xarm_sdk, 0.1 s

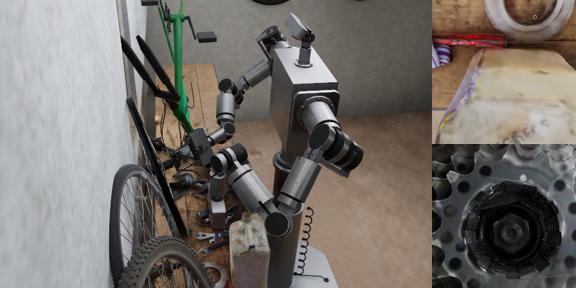R 487 54 332, 77 63 -5, 33 -34 88, 73. L 387 437 303, 4 -1 -100, -1 -100 1, 78. Camera 510 1555 1432, -9 -82 -56, -99 11 0
right.set_servo_cartesian([487.3, 54.3, 332.1, 93.3, -28.4, 127.6])
right.set_gripper_position(799)
left.set_servo_cartesian([386.8, 436.9, 302.9, 179.3, -2.1, -0.3])
left.set_gripper_position(846)

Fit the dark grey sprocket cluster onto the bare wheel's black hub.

right.set_servo_cartesian([491.4, 55.3, 332.0, 93.2, -28.3, 127.7])
right.set_gripper_position(355)
left.set_servo_cartesian([386.9, 437.1, 302.7, 179.3, -2.1, -0.3])
